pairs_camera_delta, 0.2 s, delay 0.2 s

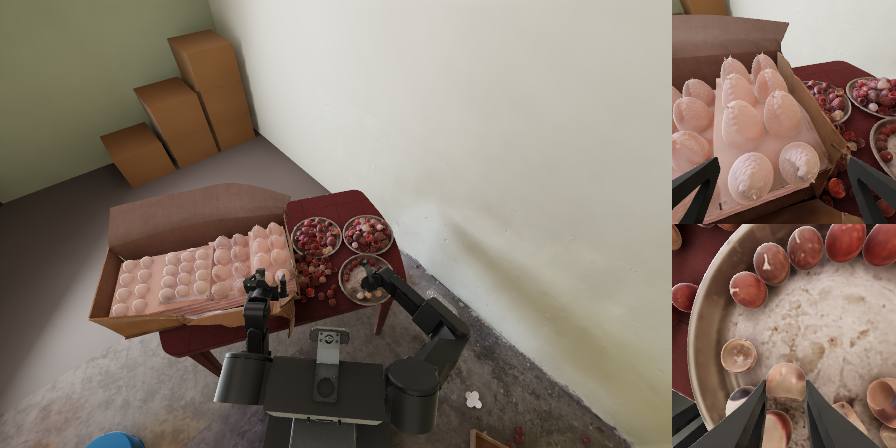R 133 279 1274, -38 39 84, 78 -35 52, 29. L -244 193 1023, 4 -50 87, 100 4 -3, 99. Camera 1204, 1 -63 -78

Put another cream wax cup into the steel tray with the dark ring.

R: position x=-5 y=+5 z=+2 rotation rx=-0.8 ry=-0.1 rz=-0.2 grip=-5
